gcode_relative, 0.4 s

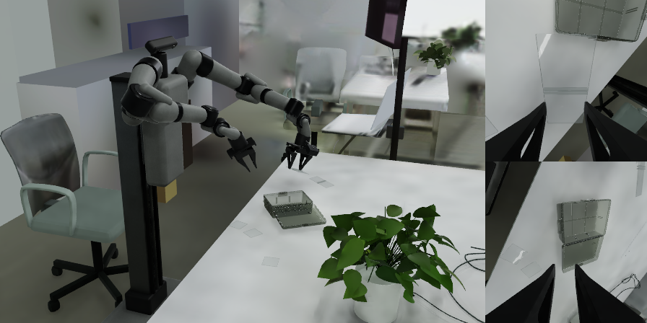R 367 -60 191, 38 24 -89, 75 48 45, 24. L 467 190 115, -17 -26 -95, -74 -61 29, 46. Camera 904 -1660 829, -32 88 -34, 94 34 0

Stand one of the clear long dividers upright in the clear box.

T1 G91 G1 X26.8 Y55.9 Z26.3 A2.1 B-10.8 C14.1 S24.4
T2 G91 G1 X-26.6 Y-45.5 Z25.4 A-13.8 B9.7 C1.5 S39.7
